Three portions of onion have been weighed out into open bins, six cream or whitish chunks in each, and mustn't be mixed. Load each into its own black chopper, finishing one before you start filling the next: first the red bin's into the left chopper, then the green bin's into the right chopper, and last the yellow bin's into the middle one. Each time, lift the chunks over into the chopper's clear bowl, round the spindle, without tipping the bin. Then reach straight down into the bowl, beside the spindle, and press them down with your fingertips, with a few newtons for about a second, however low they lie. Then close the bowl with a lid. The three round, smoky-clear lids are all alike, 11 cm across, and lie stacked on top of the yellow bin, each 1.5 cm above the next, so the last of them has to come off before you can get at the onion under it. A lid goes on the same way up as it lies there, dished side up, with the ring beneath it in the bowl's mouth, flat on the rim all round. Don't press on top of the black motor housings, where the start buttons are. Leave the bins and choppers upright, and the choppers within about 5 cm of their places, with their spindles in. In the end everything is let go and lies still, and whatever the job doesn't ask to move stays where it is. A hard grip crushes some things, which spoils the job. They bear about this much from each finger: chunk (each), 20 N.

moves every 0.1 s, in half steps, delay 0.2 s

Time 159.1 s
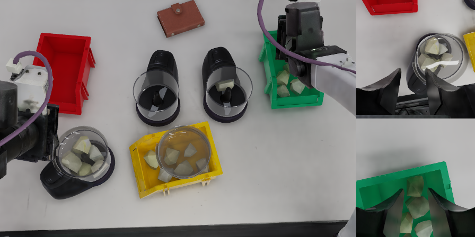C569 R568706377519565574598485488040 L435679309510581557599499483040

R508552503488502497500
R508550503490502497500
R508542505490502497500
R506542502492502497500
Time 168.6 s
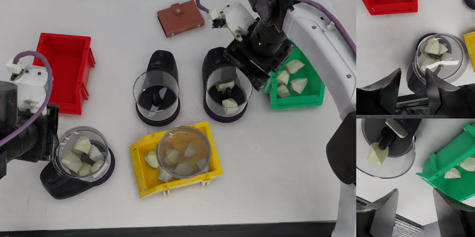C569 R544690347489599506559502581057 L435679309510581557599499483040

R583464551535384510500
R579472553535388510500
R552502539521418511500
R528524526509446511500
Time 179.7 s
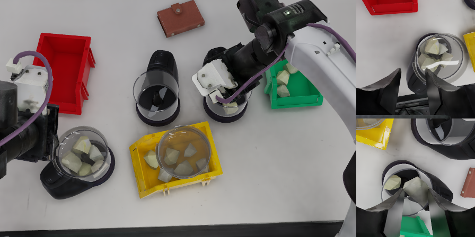C569 R518687341444582490445472579039 L435679309510581557599499483040

hold
R504510504498502498500
R505520510494504496500
R505530510492504495500
R505538508490502493500
R506540502488502493500
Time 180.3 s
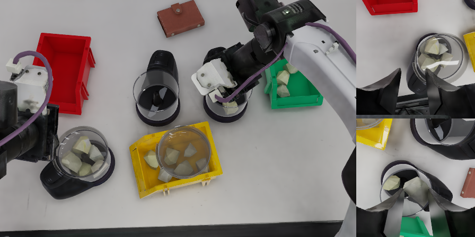C569 R518688341444582490445473579039 L435679309510581557599499483040

R504536500490502493500
R502534498490500495500
R500532496490500495500
R498530496492500495500
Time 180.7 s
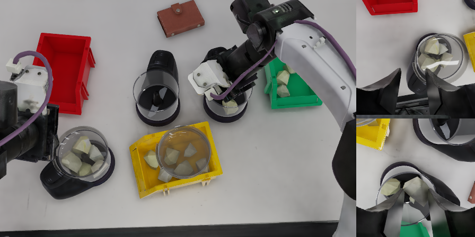C569 R518694342446583485445478580039 L435679309510581557599499483040

R496526496492500495500
R498516496
R500508498
R502504498498500498514
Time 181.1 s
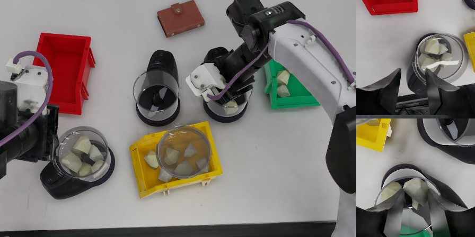C569 R517699342448583482444482581039 L435679309510581557599499483040

R502502498498500498508
R502502498498500498505
hold
hold
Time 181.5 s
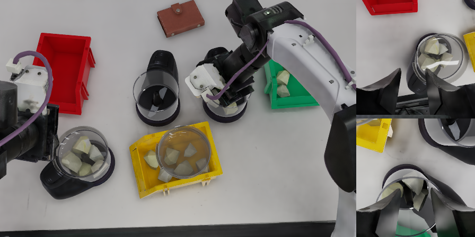C569 R517699342448583481444483581048 L435679309510581557599499483040

R502504498
R502502498
R502502498
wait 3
R506484500504502502500
R512466503508504503500
R524424508516508503500
R537380512522512503500
R585384542525530492516
R634408567525546480516
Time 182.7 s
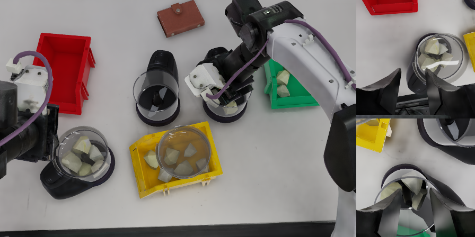C569 R517698342448583482444482581046 L435679309510581557599499483040

R679454584520562469511
R697492585513570461500
R693500585511570461500
R683498586513570461500
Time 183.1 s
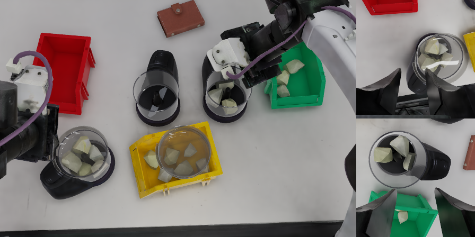C569 R533686352451587502459475588062 L435679309510581557599499483040

R642528571504554466500
R605568553492540471500
R564576528487524481500
R539564515489514487500
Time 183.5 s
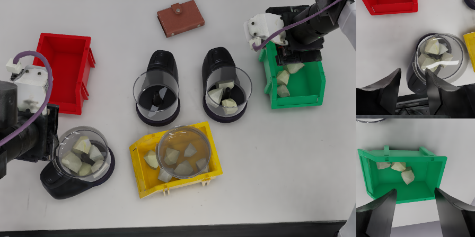C569 R557687363468593516482477596062 L435679309510581557599499483040

R527526510497510492500
R521500509505508492500
R519494509504508494500
R519494509504508494500
